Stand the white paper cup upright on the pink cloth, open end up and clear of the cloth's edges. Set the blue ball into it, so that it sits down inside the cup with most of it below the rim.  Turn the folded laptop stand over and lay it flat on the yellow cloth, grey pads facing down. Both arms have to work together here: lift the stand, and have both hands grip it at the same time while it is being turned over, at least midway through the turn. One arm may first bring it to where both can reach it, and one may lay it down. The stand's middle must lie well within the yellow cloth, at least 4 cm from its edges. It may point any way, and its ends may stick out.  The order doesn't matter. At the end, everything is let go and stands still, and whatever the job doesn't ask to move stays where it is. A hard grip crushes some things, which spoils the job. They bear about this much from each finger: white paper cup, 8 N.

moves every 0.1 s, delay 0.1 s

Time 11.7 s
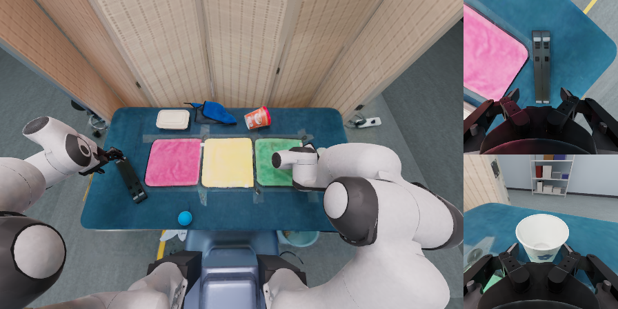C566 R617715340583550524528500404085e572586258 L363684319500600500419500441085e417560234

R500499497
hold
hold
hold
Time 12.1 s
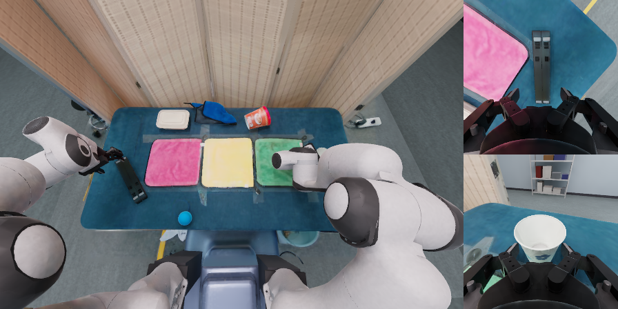C566 R617714339583550524528500404085e572585258 L363684319500600500419500441085e417560234

hold
hold
R500501500500500501479
R500501500500501501479
R500501500500501500481
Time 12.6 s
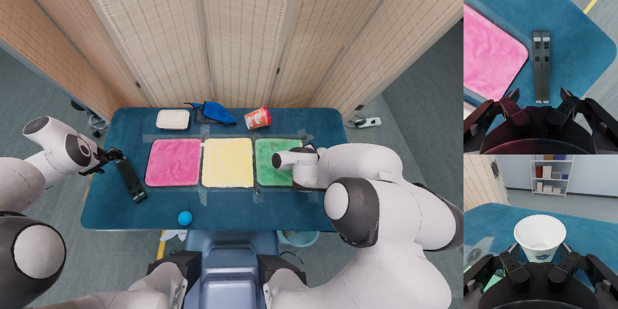C566 R617714339583550524528500404076e572585258 L363684319500600500419500441085e417560234

hold
hold
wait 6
R500499500
R500497500
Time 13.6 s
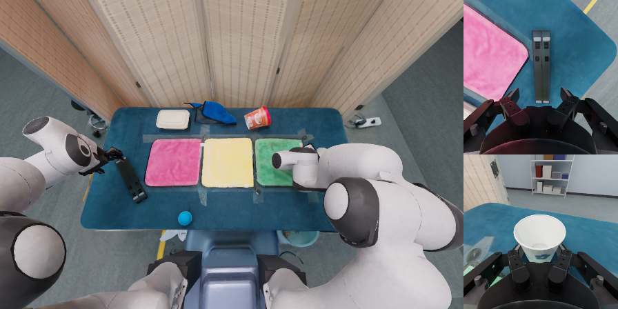C566 R617714339583550524528500404064e572585258 L363684319500600500419500441085e417560234

R500493501
R500488501
R496479501
R493472500
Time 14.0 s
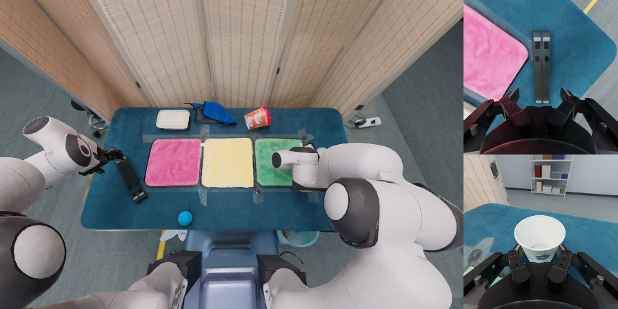C566 R617713339583550524527501404064e571584257 L363684319500600500419500441085e417560234

R488466498
R485463496
R484464494497498500500
R485467492497498499500
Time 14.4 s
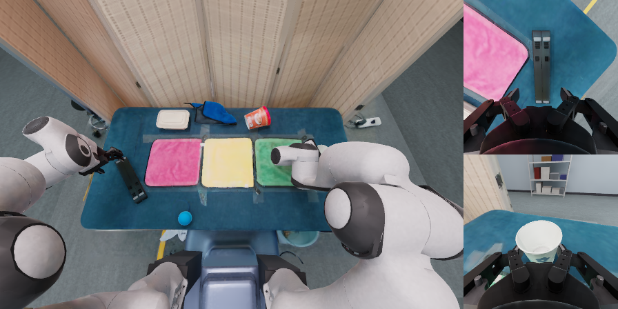C566 R614705341583550524526503403064e569580254 L363684319500600500419500441085e417560234

R490477492497498499500
R494487492497498499500
R498495492496499499500
R500499493496499499500
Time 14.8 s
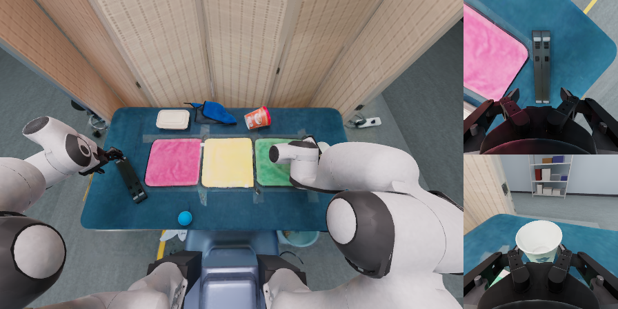C566 R611698341583550525527504404064e567576250 L363684319500600500419500441085e417560234

R500499494496499499500
R500499495496499499500
R500498496497499500500
R500498497
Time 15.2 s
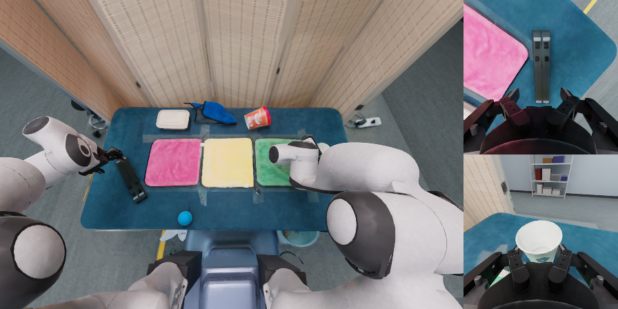C566 R611699340583550524527501404064e567575250 L363684319500600500419500441085e417560234

R500497498
R501498498
hold
hold
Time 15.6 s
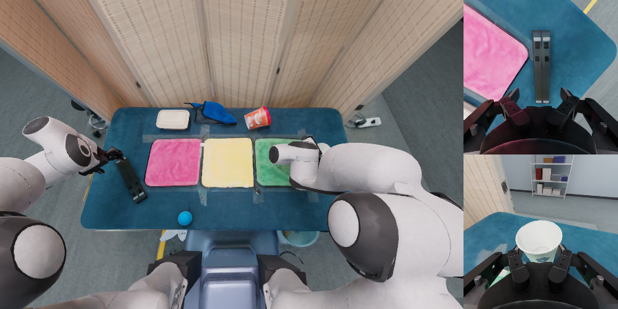C566 R611698339583550524528500404064e567575250 L363684319500600500419500441085e417560234

hold
hold
R499501502
R499501502
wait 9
R495501501500499500500
R489501501500498500500
R475501500500496501500
